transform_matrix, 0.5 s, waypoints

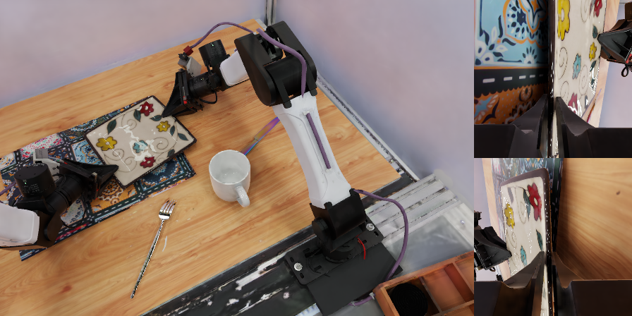R 506 -138 21, 38 83 -41, 9 -47 -88, 9. L 404 46 20, 68 -61 -41, 12 -46 88, 9. Camera -147 -38 721, 51 -23 -83, -46 -89 -4
right matrix: 0.919 0.086 0.385 0.506 -0.302 -0.473 0.828 -0.138 0.253 -0.877 -0.408 0.021; gripper: 0.009
left matrix: 0.727 0.118 0.677 0.404 0.645 -0.456 -0.613 0.046 0.236 0.882 -0.408 0.020; gripper: 0.009

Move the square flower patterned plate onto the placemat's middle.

right matrix: 0.914 0.057 0.402 0.495 -0.331 -0.466 0.820 -0.109 0.234 -0.883 -0.407 0.059; gripper: 0.000
left matrix: 0.748 0.105 0.655 0.405 0.620 -0.461 -0.635 0.073 0.235 0.881 -0.411 0.061; gripper: 0.000
